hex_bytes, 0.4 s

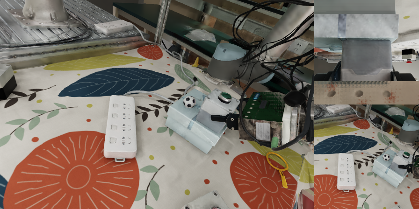R 215 254 341, -68 50 54, -62 1 -79, 70. Camera 368, 13 61 78, 98 -21 0

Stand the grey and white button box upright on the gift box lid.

80080080080080080023C
